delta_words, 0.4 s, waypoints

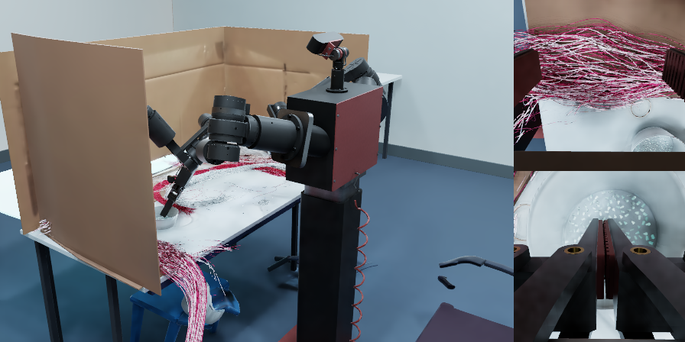R -337 799 1749, -50 85 -16, 5 22 97, 1. L -388 655 1479, -1 100 -3, -82 1 58, 86. Camera 848, 0 34 94, 100 0 0

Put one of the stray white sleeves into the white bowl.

R away 1 tipaway 0 open 22 L right 0
